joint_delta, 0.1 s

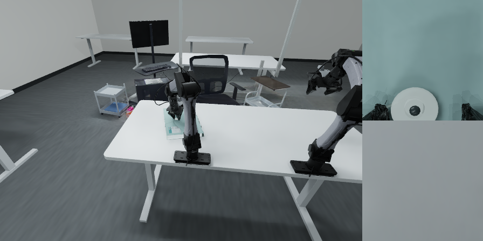R joints -12 77 98 -84 -7 -13, 277 -348 316, 48 2 -88, 3 -100 0, 94. L joints 27 104 69 -47 10 47, 327 440 56, 20 -10 -97, -37 -93 2, 40. Camera -690 295 715, 83 9 -55, 11 -99 0

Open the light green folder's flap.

L496509493527497496499
